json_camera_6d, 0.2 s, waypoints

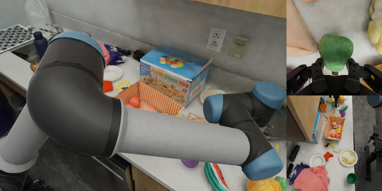R 324 205 689, 0 73 68, 82 39 -42, 44. Camera 672, 0 -74 -68
{"arm": {"position": [0.324, 0.205, 0.689], "rotation": [0.572, -0.558, 0.601, 0.820, 0.386, -0.422], "gripper": 0.044}}

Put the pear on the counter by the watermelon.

{"arm": {"position": [0.327, 0.209, 0.686], "rotation": [0.580, -0.554, 0.597, 0.814, 0.391, -0.429], "gripper": 0.005}}
